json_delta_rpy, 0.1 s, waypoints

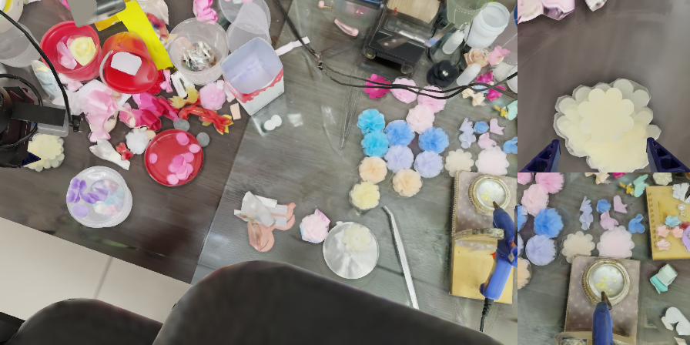R 343 -321 233, 56 14 -82, 27 -96 2, 103. L 237 448 48, 4 -12 -99, -96 -27 0, 52. Camera 141 21 869, 20 7 -98, 32 -95 0

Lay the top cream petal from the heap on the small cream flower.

{"left": {"position": {"x": -1.1, "y": -1.4, "z": -10.4}, "rotation": {"roll": 0.1, "pitch": 0.0, "yaw": -1.3}}}
